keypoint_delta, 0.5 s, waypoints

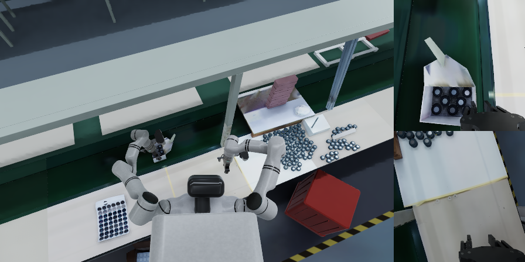R 144 1272 488, -1 100 0, 10 0 -100, 42. L -281 1338 599, 17 98 5, 38 -2 -92, 25. Camera 1409, -2 86 51, 100 2 0

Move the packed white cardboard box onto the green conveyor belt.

R500500500499500505500500496 L504463475502500495499500504
